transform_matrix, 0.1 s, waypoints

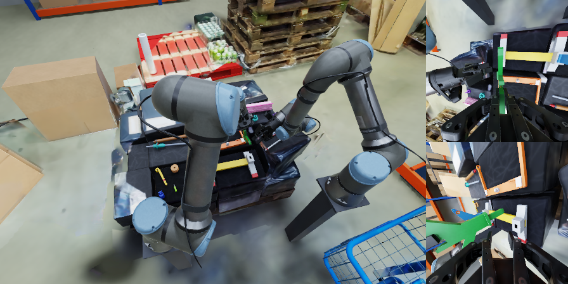R 432 -161 157, -19 76 -62, -15 -64 -75, 41. L 458 -76 271, 17 -26 -95, -4 96 -28, 13. Camera -264 245 1146, 59 -12 -79, -22 -98 -1
right matrix: 0.972 -0.146 -0.186 0.432 0.050 -0.644 0.764 -0.161 -0.231 -0.751 -0.618 0.157; gripper: 0.041
left matrix: -0.985 -0.044 0.169 0.458 -0.089 0.960 -0.265 -0.076 -0.150 -0.276 -0.949 0.271; gripper: 0.013

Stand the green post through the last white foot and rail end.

right matrix: 0.970 -0.146 -0.195 0.422 0.057 -0.642 0.765 -0.173 -0.237 -0.753 -0.614 0.143
left matrix: -0.990 -0.040 0.139 0.446 -0.070 0.973 -0.221 -0.090 -0.126 -0.228 -0.965 0.273; gripper: 0.000
